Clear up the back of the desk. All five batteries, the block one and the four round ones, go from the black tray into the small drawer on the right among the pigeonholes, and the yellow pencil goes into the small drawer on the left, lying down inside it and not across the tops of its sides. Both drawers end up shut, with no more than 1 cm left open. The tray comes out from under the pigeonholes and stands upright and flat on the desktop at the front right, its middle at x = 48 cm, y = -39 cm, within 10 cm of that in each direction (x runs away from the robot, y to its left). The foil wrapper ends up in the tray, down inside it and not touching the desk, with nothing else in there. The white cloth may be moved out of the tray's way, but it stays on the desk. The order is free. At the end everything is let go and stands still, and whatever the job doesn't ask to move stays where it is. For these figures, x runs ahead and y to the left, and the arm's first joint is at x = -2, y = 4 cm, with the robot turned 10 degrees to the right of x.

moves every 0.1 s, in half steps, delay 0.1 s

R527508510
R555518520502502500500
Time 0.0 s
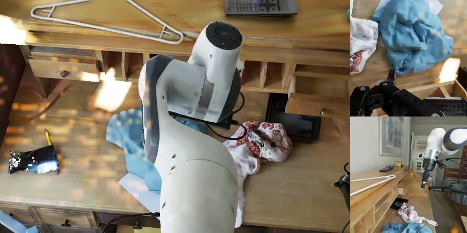C556 R507751418484597518403481514083e504670287

R566522525
R582530532506504502500
R586532534506504502500
R588534538508504503500
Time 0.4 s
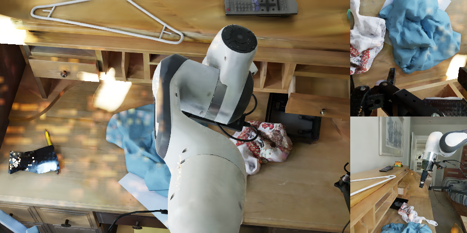C556 R516754420484597520403481516083e505670289

R564526530508502503500
R564526532508504505500
R566528535510504505500
R578530537512506505500
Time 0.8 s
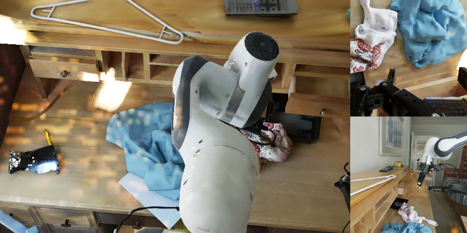C556 R527759423485596523404480519083e507670294

R564524532510504505500
R568528533510504505460
R570528535512506503460
R581532540514508503460
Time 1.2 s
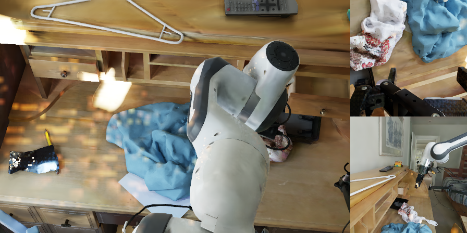C556 R537764426484595528405477522076e508670298

R566526533510506503460
R570528533512506501460
R574528537514506501460
R583532542516508499460
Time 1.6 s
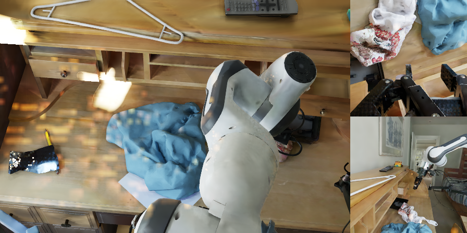C556 R547768429484593533407475526038e511671303

R570526535512506499468
R574528535512508497477
R576530537514508495487
R585534540517510493500
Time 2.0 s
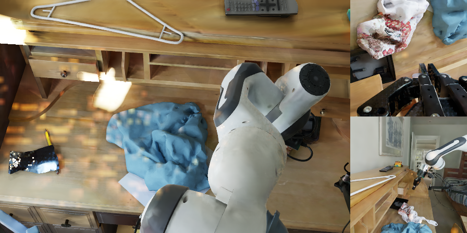C556 R558773432487591541408474530000e513672309

R572528533512508495500
R576530533513508493500
R580530536513510491500
R590534538515510489500
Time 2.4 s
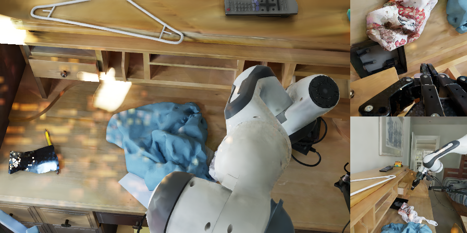C556 R567778435492589546409474533001e515673314

R574528531511508491500
R578532533511508489500
R584532536513510489500
R576526535513508489500
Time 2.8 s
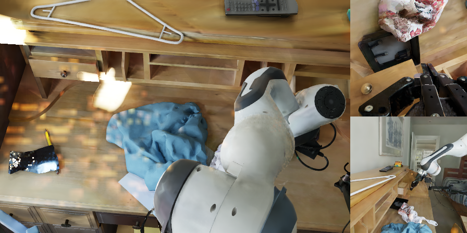C556 R577782438498586551410476537001e517676320

R576530533511508489500
R574530535511508489500
R556520532509506491500
R538512525507502492500
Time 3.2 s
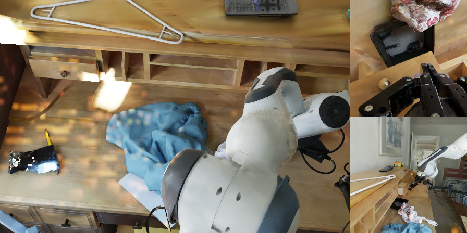C556 R586787440504584555411478541001e519678326

R525502550504500494500
R519496575504500496500
R520496594
R520500596
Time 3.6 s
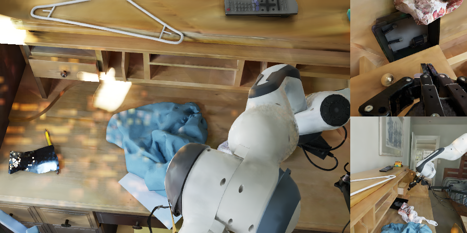C556 R589787445506583556411479541001e521681331

R518506585
R514506565
R512504557
R509500551
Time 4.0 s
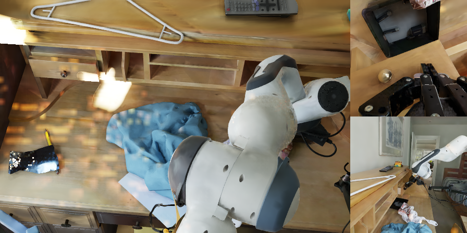C556 R591788454507582557411479541001e522685337

R509498547
R507498541
R507498539
R508498537
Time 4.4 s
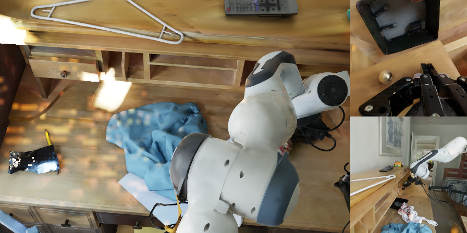C556 R591788459507582557411479541001e523687340

R508498537
R508498537
R506498534
R506498528
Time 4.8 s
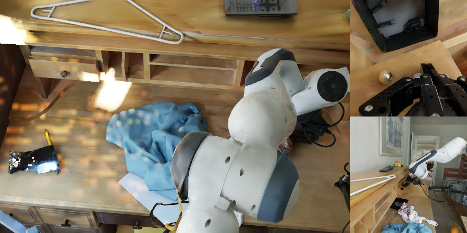C556 R592788462507582557411479541001e523688341

R504498522
R505498518
R505496516
R505496516
R505496516
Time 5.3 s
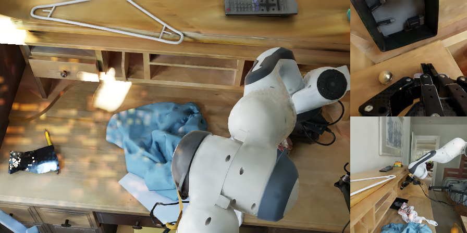C556 R592788463507582557411479541001e523689342

R505496516
R505496516
R505496516
R505496516
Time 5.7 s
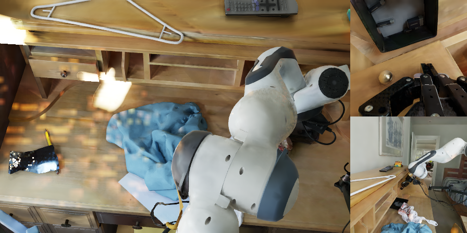C556 R592788462506583556411479541001e523688342

R501498488
R495500458
R491502429
R489500423
R472502410492500499500
R455504403486502503500
R441510396478504504500
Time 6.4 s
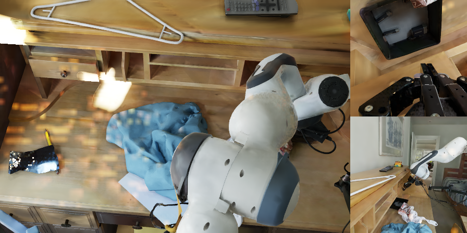C556 R591791455507584554412479543001e522686339

R444508412482504505500
R433514419477504508540
R425522421473506510540
R421530420469508512540
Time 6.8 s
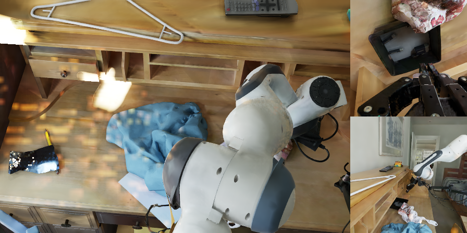C556 R585793446506589544413483546008e519683335

R415540424469508512540
R415546430469508510540
R420546434471508510540
R434538445477508508540
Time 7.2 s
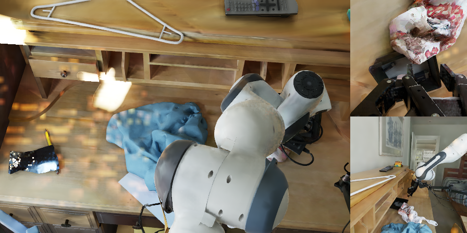C556 R575800438504596529415488552044e516681333

R453538457483506507535
R470536468490504505526
R480538475492502503517
R485538479494502504508
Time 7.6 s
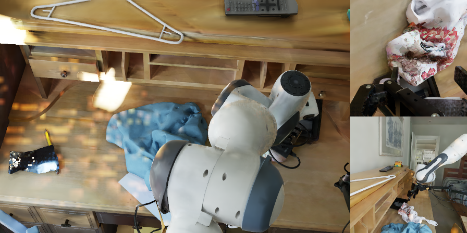C556 R568806435502598522417490555079e515682334

R485534483494502504500
R485530487
R485526491
R484524495
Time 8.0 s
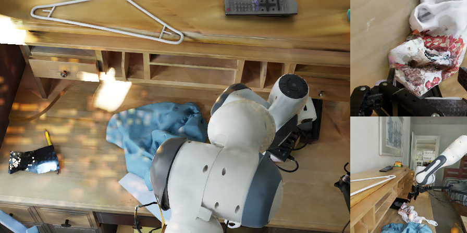C556 R568810433502598519418491556083e515683336

R484524497
R484520499
R488514499
R490508499
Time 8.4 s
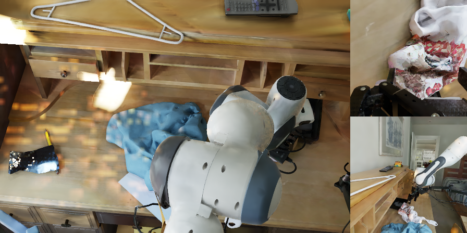C556 R567813432501599517418492556083e515684338

R492504499
R492504499
R492504499
R492504497
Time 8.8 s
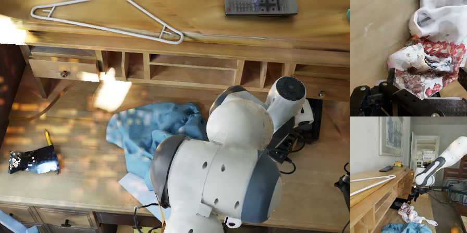C556 R567813433501598517418491556083e515684338

R494504496
R496502494
R500500496
hold
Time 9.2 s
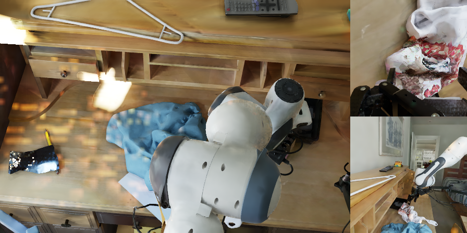C556 R566814433501598518419490557083e514684338

R500496498
hold
R498496500
R498496500
